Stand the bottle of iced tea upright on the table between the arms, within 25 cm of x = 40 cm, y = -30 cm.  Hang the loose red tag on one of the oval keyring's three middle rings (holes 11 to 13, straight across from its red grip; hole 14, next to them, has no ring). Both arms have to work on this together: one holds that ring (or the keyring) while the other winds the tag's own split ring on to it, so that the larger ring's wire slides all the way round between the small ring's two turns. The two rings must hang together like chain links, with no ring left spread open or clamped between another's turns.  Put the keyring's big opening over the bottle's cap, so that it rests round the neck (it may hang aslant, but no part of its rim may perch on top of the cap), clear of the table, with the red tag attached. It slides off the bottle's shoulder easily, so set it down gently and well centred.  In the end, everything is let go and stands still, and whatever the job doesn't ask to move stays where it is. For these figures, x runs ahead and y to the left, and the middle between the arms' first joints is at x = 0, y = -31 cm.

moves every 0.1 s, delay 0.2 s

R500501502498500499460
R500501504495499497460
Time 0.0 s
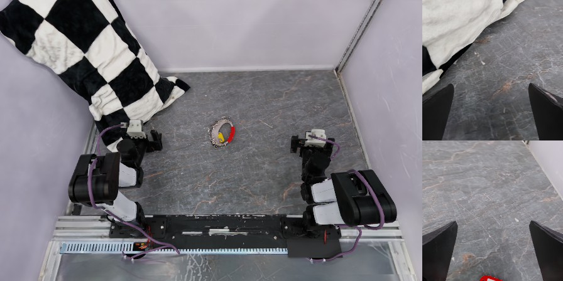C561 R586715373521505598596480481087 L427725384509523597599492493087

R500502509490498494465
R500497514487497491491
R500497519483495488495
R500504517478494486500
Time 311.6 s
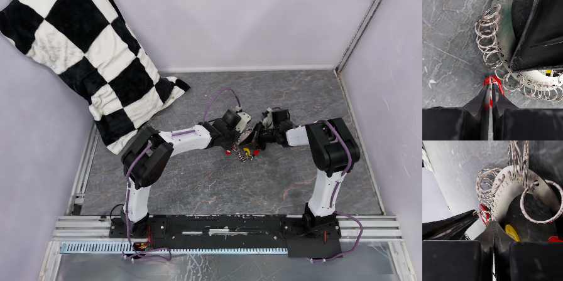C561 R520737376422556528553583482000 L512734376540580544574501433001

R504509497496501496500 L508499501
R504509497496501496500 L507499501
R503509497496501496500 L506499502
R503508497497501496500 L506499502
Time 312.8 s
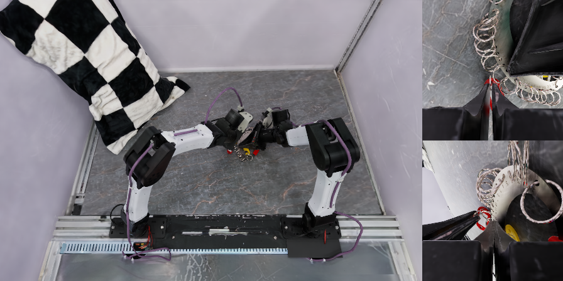C561 R520737376422556527553583482000 L513734376538581545575502434001

R503508497496501496500 L502500499
R504508497496502496500 L502500499
R504507499497502497500 L502500499
R504507499497502497500 L502500499
R503508498497502497500 L502500499
R503508498497501497500 L502500499
R503508498497501497500 L502500499
R503508498497502497500 L503500499
R503507498497501497500 L503500498
R503508498497501497500 L504500498
R503508498497502497500 L505500497
R503507498497501497500 L505500497
R503507498497501497500 L506500496
R503508498497502497500 L507501495
R503508498497501497500 L507501495
R503507498497501497500 L508501494
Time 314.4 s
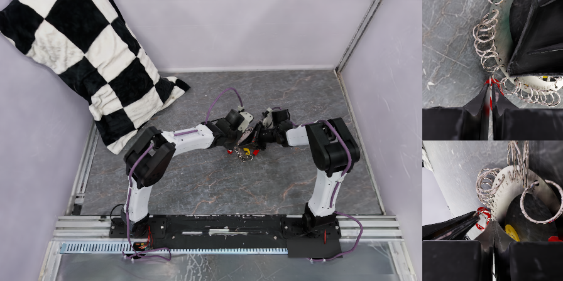C561 R520737376422556527553583482000 L513734376538581546575502434001

R503508498497502497500 L508501494
R503507498498501497500 L507501494
R503507498498501497500 L507502494498501498499
R503508498497502496500 L506502494497501498499
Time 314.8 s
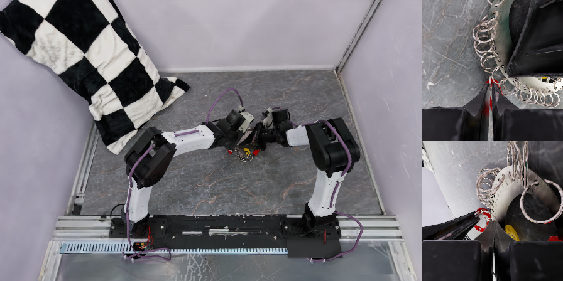C561 R520737376422556527553583482000 L514734376537580547575503434001

R503508498497502497500 L506502494497501498499
R503508498497502497500 L506502494497501498499
R503508499497502497500 L506502494498501498499
R503508498497502496500 L506502494
R503508498497502496500 L505502494
R503508498497502496500 L505502494
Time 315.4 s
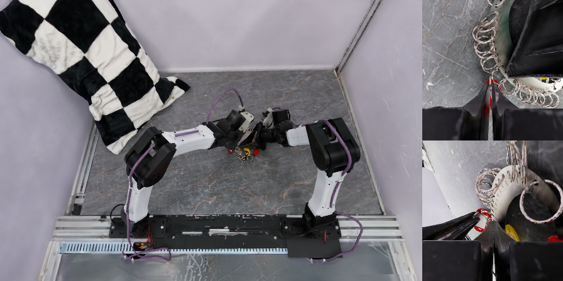C561 R520737376422556527553583481000 L514734376537580547576503435001

R503508498497502497500 L505502494
R503508499498502497500 L505502495
R503508499498502496500 L505502494
R503508498497502496500 L504502495
R503508498497502496500 L504502495
R503508498497502496500 L504502495
R503508499498502496500 L503502495
R503508499498502496500 L503502496
R503508499498502496500 L503502496
R503508498498502496500 L503502496
R503508498497502496500 L503502496
R503508498497502496500 L503502496
R503508498497502496500 L502502496
R503508499498502496500 L502502496
R503508499498502496500 L502502496
R503508499498502496500 L502502496
R503508499498502496500 L502502496
R503508499498502496500 L502502497
R503508498498502496500 L502502497
R503508498497502496500 L502502497
R503509498497502496500 L502502497496501502499
R504510497497502496500 L502503497494501504499
R504512497498502496500 L502504497491501506499
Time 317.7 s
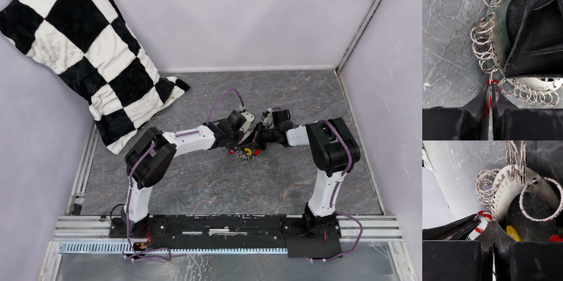C561 R520737376422556527553583481000 L515733376538580547576502435001

R505513496498502496500 L501504496489501507499
R505514496497502496500 L497504496489501509499
R505515495497502496500 L491504496489500510499
R505515495497502496500 L488503496492500509499
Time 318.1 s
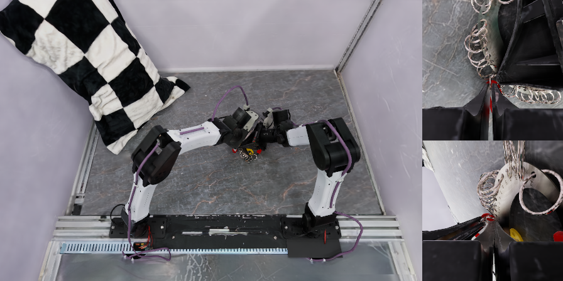C561 R520737376421556527553583482000 L518734376536584541575500434001

R505515495497502496500 L486502497495500507499
R505515495497502496500 L485502496497500506499
R505515495497502496500 L485502497497500505499
R505515495497502496500 L485502497497500505499
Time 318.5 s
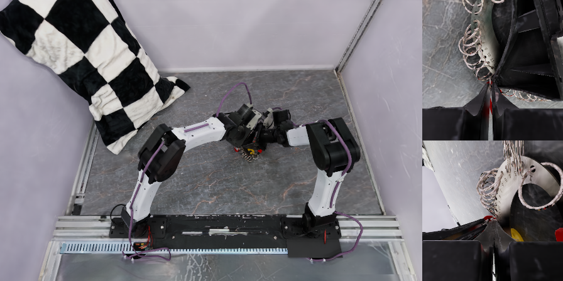C561 R521737376421555527552583482000 L519734376533587536575499434001

R505515495496502496500 L485502497497500505499
R505515496496502496500 L485502497497500505499
R505515496496503495500 L486502497498500505499
R505515496497503495500 L487502497498500505499
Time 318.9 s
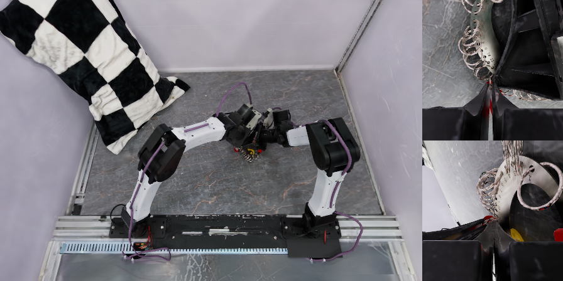C561 R520737376421555527552584482000 L519734375533588535575499434001

R505515497497503495500 L488502498499500504499
R505515497497503495500 L490501499499500504499
R505515497497503495500 L491501499500500503499
R505515497497503495500 L493501500
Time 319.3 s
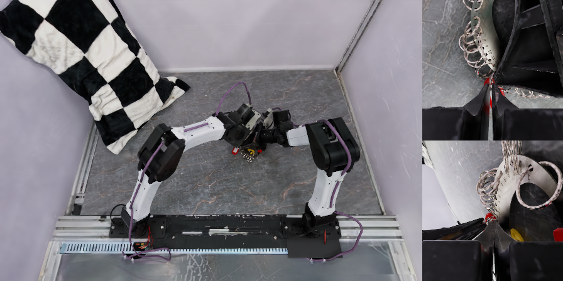C561 R520737375421555526552584483000 L518735375532589534575498433001

R506515497497503495500 L497500504503499501499
R506515497497503495500 L497499507504498501499
R505515497497503495500 L498499508504498501499
R505515497497503495500 L498499508504498501499
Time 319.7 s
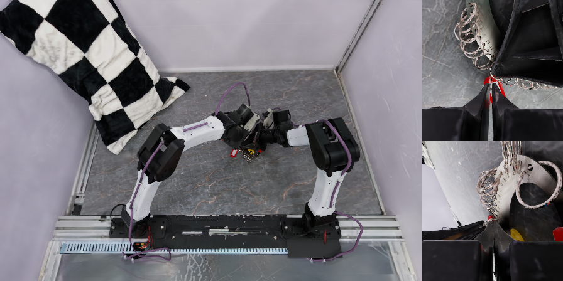C561 R520737375421555526552584483000 L516735373531590530574497433001

R506515497497503495500 L499499507504498501499
R505515497497503495500 L499499507504498501499
R506515497497503495500 L499499507503499500499
R505515497497503495500 L500500506
R506515497497503495500 L500499505
R506515497497503495500 L502499503
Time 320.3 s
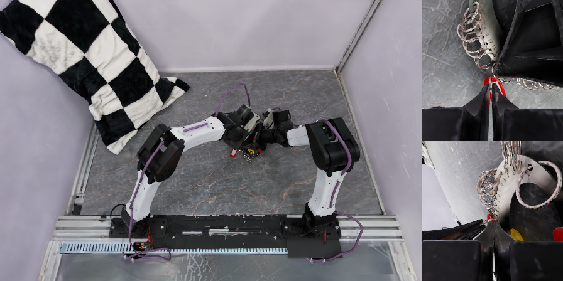C561 R520737375421555526552584483000 L516735373529590531574499433001

R505515497497503495500 L502500502
R505514497497503495500 L502500501
R506515497497503495500 L502500501
R506515497497503495500
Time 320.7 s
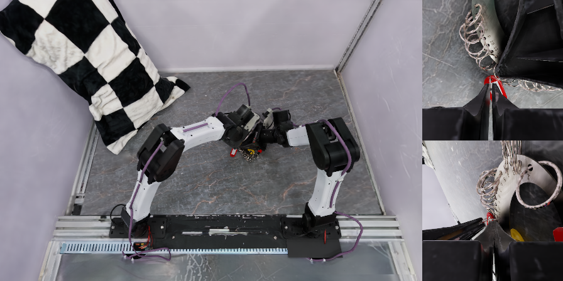C561 R520737375421555526552584483000 L516735374529590532574500433001

R506515497497503495500
R505515497497503495500
R505515497497503495500
R505513497497503495500
R505512497497503496500
R504509498498502497500
R503506499499502498500
R502502499499501498500
R501498499500500499500
R501494499
R502490499500500500500
R503486499
R504481499
R505478498502501499500
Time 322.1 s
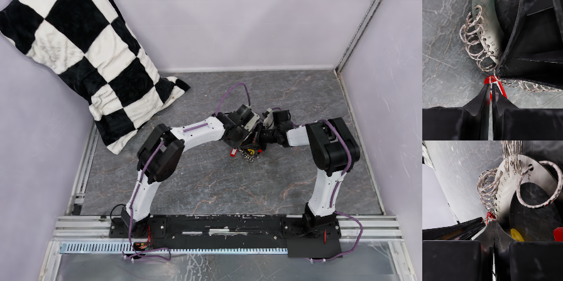C561 R520737375421555526552584483000 L516735374529590533574500433001

R506475499503502498500
R509474500508504494500
R511473500512505491500
R512472501516506488500
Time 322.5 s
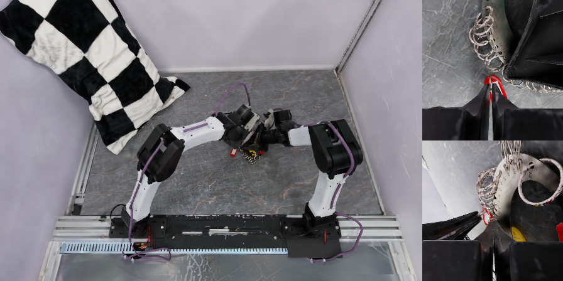C561 R523737373424560526557580480000 L516735374529590533574500433001

R511472503519506486500
R511472505520507485500
R509473505521506484500
R509472506521507484500
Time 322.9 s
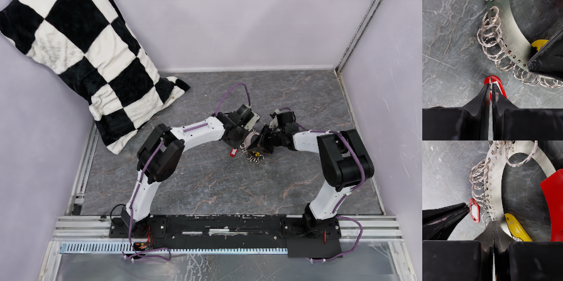C561 R529736371438569536569571483000 L516735374530590533574500433001

R509472508522507484500
R510472509522508484500
R510472509522508485500
R509472510522509485500
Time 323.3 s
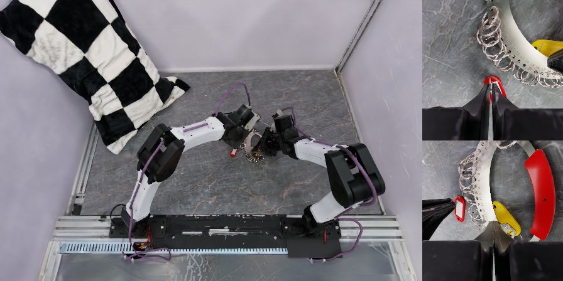C561 R534735369456576548582556488000 L516735374530590533574500433001

R508473511523509485500
R505474513523509485500
R504476515524510485500
R502475518525510486500
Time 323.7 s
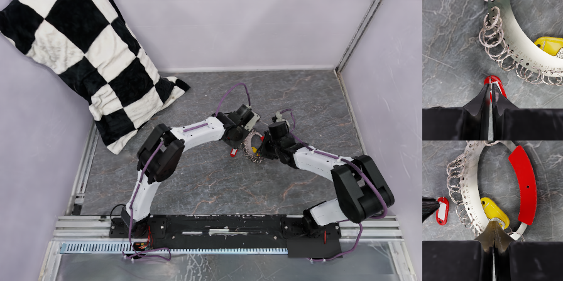C561 R538734367475576560592537491000 L516735374530590533574500433001

R501473520527511487500
R501473520527511488500
R501474520526511488500
R499475520526511489500
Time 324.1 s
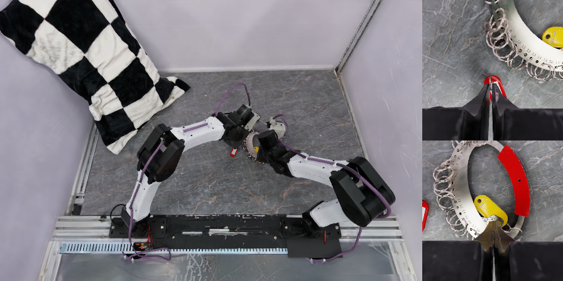C561 R541735366496570572598515491000 L516735374530590533574500433001

R499476519525511490500
R497476517522510495500
R497476515519508498500
R495477513515506503500
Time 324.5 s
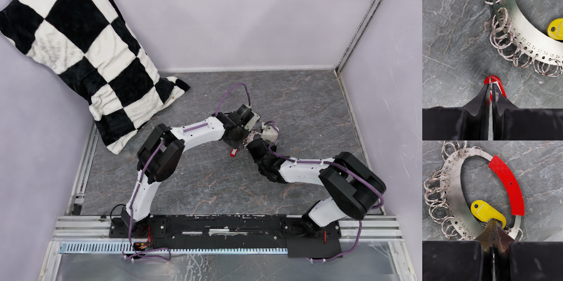C561 R543735368513556582599495487000 L516735374530590533574500433001

R492477512513504507500
R488478512511502510500
R487480511510501511500
R486481510510501511500
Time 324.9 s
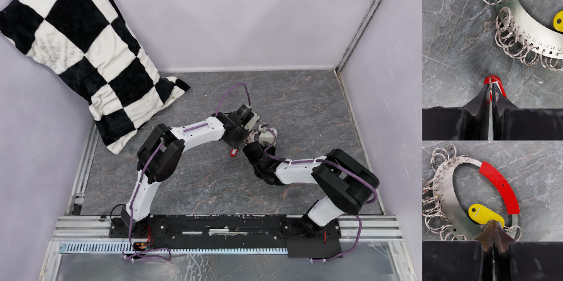C561 R545734369521549584598488482000 L516735374530590533574500433001

R486481510509501511500
R486483509508501511500
R489485507507500509500
R491487506505500508500
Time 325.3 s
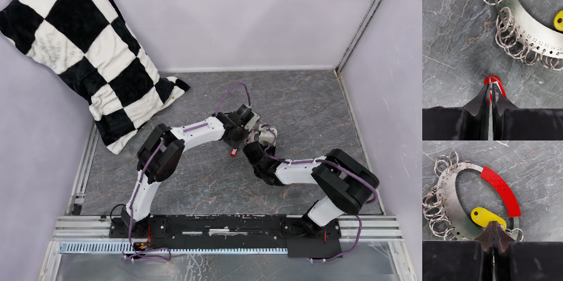C561 R545733370521547586598490482000 L516735374530590533574500433001

R494490504504500505500
R496496502501500503500
R498500500
hold
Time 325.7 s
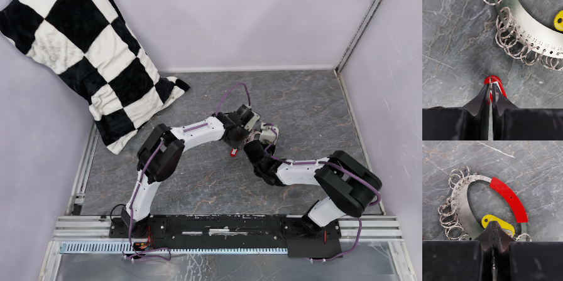C561 R542729372518543588598498481000 L516735374530590533574500433001

hold
hold
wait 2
R502501501499495499532
R504500502499492499532
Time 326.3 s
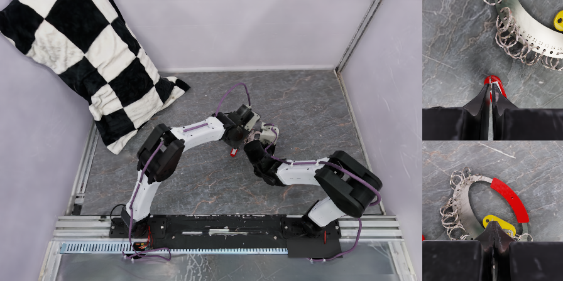C561 R542729371518543588598499480000 L516735374530590533574500433001

R509499504500484500526
R515499505500478500500
R517499506501473500500
R510496507502469500500
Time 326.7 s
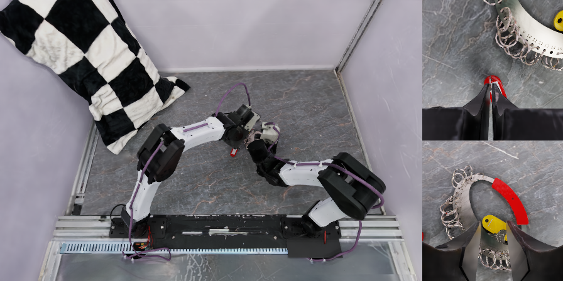C561 R544729372512545589599499487032 L516735374530590533574500433001

R503495507503467500500
R499495505503468500500
R496496503503471500500
R493499501503476500500
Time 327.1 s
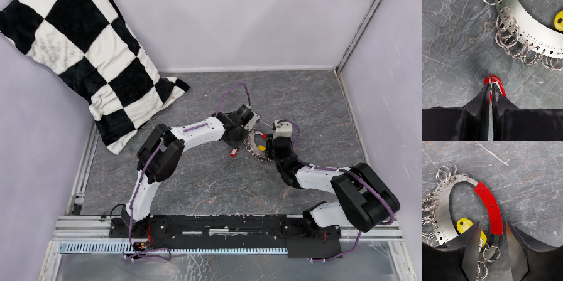C561 R552729374494546589600500507032 L516735374530590533574500433001

R491502500503480500500
R492505500503484500500
R494508501502488500500
R496511501502492499500
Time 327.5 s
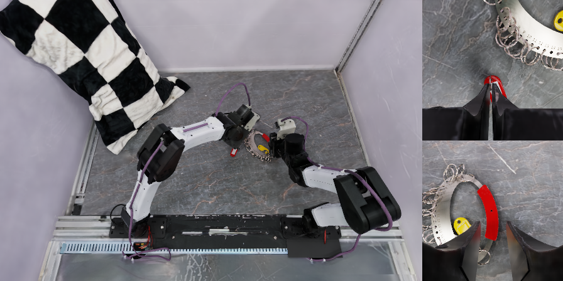C561 R552729376478545586597500524032 L516735374530590533574500433001

R496508500502494500500
R497504499503496500500
R498500499503496500500
R499501499503497500500
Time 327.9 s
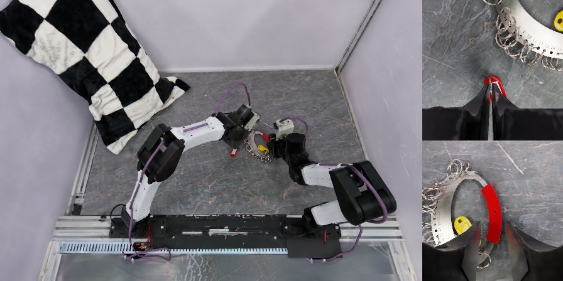C561 R551731376473546585595500530032 L516735374530590533574500433001

R500501498502497500500
R500501498502497500500
R500502498
hold
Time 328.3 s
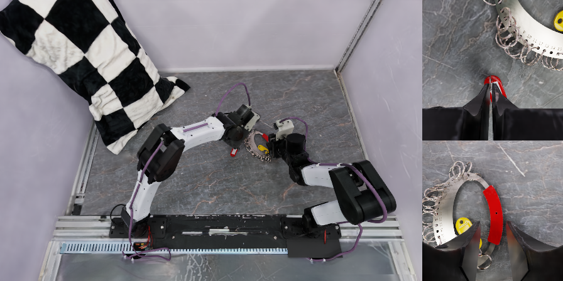C561 R551731376472545585595500531032 L516735374530590533574500433001

hold
hold
hold
hold
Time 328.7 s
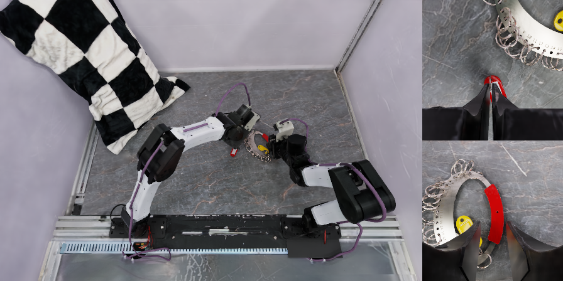C561 R551731376470544585594500533032 L516735374530590533574500433001

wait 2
R501503500
R501504501
R501507503
R500507505
R500505505
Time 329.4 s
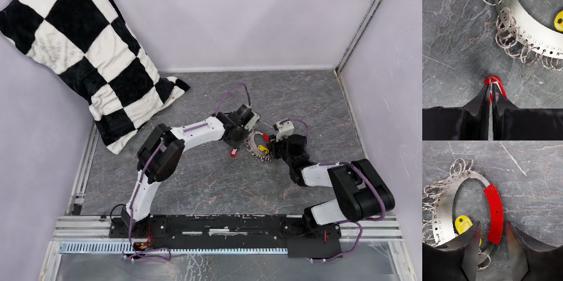C561 R551732376470544585594500533032 L516735374530590533574500433001

R499503506
R499501507
R499502507
R499502506
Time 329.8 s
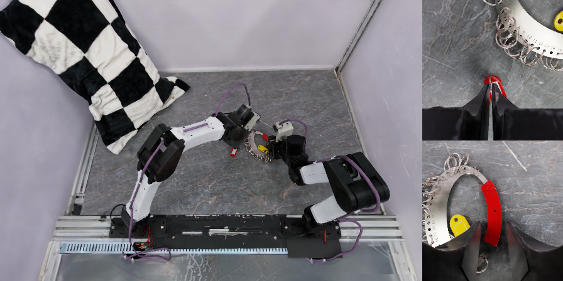C561 R552735377471545584595500533032 L516735374530590533574500433001

R499503505
R499502503
R499502502
hold
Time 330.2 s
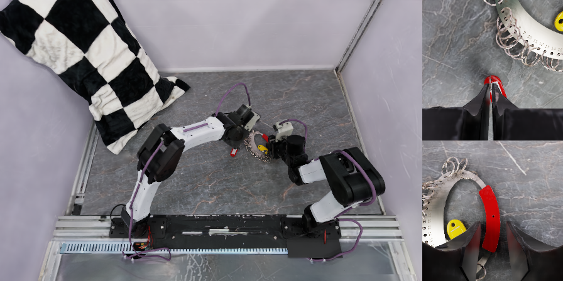C561 R552736378471543585595500532032 L516735374530590533574500433001

hold
R500501501499500499469
R500501501499500499469
R500501501499500499481
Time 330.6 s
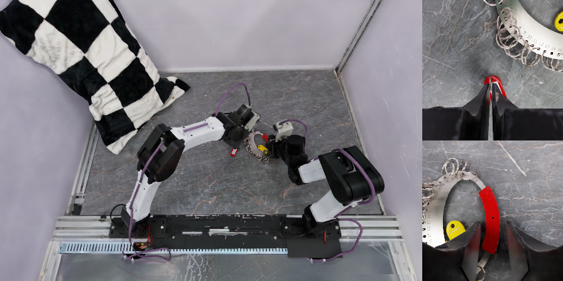C561 R551736378470543585595500533026 L516735374530590533574500433001

R500501501499500499483
R500501501499500499483
R500501501499500499483
hold
